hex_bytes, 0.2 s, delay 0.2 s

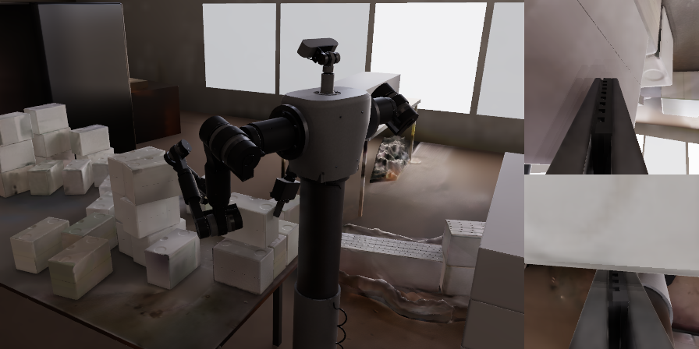R 58 761 1639, -33 93 -16, 49 32 81, 0. L -168 762 1744, 66 73 15, -43 21 88, 0. Camera 1064, 0 34 94, 100 0 0

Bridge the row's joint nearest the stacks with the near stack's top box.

7F283186E815808807FFF85F80684E7F880D7D9FFF
